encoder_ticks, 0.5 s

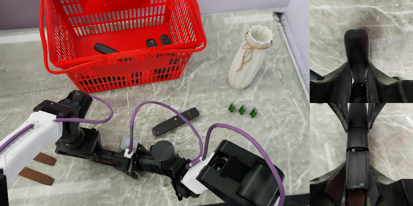R joints 52 124 43 63 -23 -7, 243 110 18, 23 94 -27, 97 -23 0, 35. L joints -19 98 61 -54 0 -96, 261 177 50, -1 -1 -100, 97 -22 0, 32. Camera 14 0 870, 44 0 -90, -1 -100 0
2643,3454,2541,2766,1783,1970,35,1837,3162,2746,1430,2054,957,32

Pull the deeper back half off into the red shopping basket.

2641,3464,2521,2739,1789,1973,0,1918,3169,3067,1189,2062,1046,0
